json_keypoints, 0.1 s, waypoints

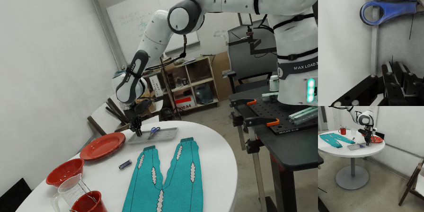R 707 -229 18, 0 0 -100, 21 98 0, 12. Camera 346 679 439, 21 -93 -30, -95 -11 -30
{"arm": {"points": [706.4, -229.5, 137.6, 703.3, -245.2, 17.6, 710.2, -213.5, 17.6]}}

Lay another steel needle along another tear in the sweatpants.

{"arm": {"points": [704.7, -228.7, 137.6, 702.5, -238.6, 17.6, 706.9, -218.6, 17.6]}}
